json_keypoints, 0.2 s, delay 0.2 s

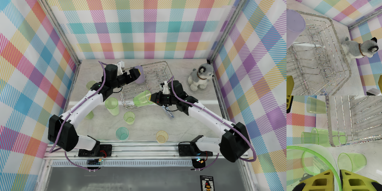R 253 -37 205, 30 81 -51, 8 -55 -83, 5. L 375 64 277, 65 -64 -41, -18 -65 74, 91. Camera -161 -1 960, 50 1 -86, 0 -100 -1
{"right": {"points": [217.7, -133.7, 265.8, 252.2, -29.7, 215.3, 254.2, -43.7, 194.2]}, "left": {"points": [297.2, 140.1, 326.5, 365.5, 27.2, 317.8, 385.0, 99.9, 236.1]}}

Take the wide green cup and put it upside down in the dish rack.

{"right": {"points": [267.6, -145.8, 264.3, 304.7, -31.5, 271.9, 305.5, -32.2, 252.0]}, "left": {"points": [247.2, 172.5, 317.9, 298.7, 60.8, 367.0, 310.5, 73.9, 256.1]}}
